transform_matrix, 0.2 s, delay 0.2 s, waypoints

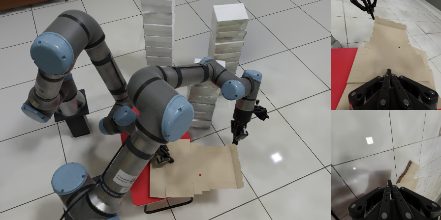R 671 -202 23, -26 -42 -87, -10 -88 46, 1. L 374 -195 17, 49 -37 -79, -28 -92 26, 0. Camera 189 -703 1088, 18 57 -80, 95 -31 0
right matrix: 0.959 -0.105 -0.264 0.671 -0.211 -0.883 -0.419 -0.202 -0.189 0.457 -0.869 0.023; gripper: 0.001
left matrix: 0.825 -0.284 0.488 0.374 -0.099 -0.924 -0.370 -0.195 0.556 0.258 -0.791 0.017; gripper: 0.000

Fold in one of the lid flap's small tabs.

right matrix: 0.959 -0.103 -0.265 0.653 -0.211 -0.883 -0.420 -0.214 -0.191 0.459 -0.868 0.041; gripper: 0.000
left matrix: 0.828 -0.283 0.484 0.374 -0.101 -0.924 -0.368 -0.195 0.552 0.256 -0.794 0.017
